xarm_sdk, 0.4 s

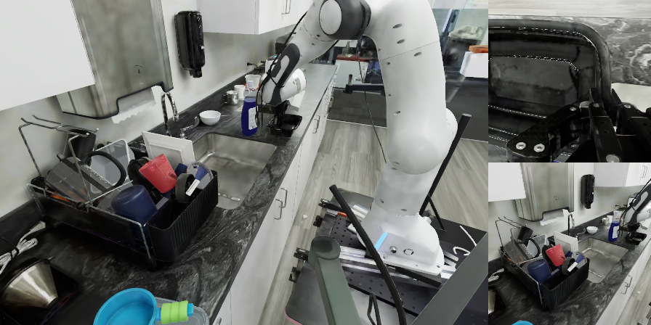R 495 -389 229, -2 -26 -97, -13 96 -25, 12. Camera 94 670 741, 42 -74 -53, -87 -49 0
arm.set_servo_cartesian([494.5, -389.0, 228.8, -165.4, -3.1, -172.8])
arm.set_gripper_position(112)

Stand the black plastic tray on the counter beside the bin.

arm.set_servo_cartesian([504.2, -445.2, 223.3, -165.8, -4.0, -173.2])
arm.set_gripper_position(3)
